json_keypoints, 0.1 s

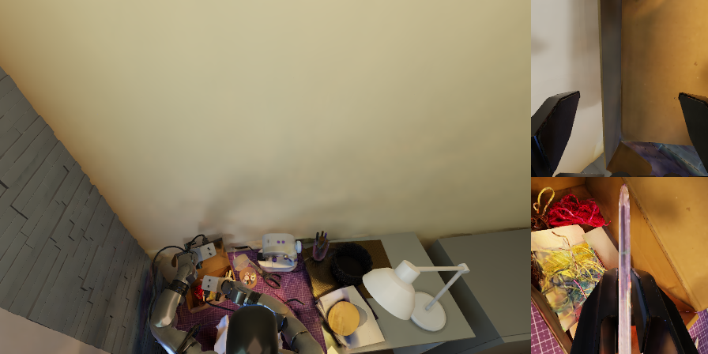R 327 185 84, 43 56 -71, 90 -21 38, 8. L 418 257 174, 61 5 -79, -75 -27 -60, 72. Camera -88 -34 1122, 69 0 -72, -3 -100 -3
{"right": {"points": [275.6, 117.6, 169.4, 313.7, 188.1, 79.1, 339.4, 182.2, 89.8]}, "left": {"points": [344.1, 250.2, 268.6, 383.5, 244.0, 146.4, 452.3, 269.2, 201.9]}}

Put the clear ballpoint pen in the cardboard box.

{"right": {"points": [276.4, 120.4, 154.2, 318.9, 189.0, 64.9, 336.9, 185.2, 72.8]}, "left": {"points": [344.0, 250.2, 268.6, 382.9, 243.9, 146.1, 452.5, 269.5, 202.1]}}
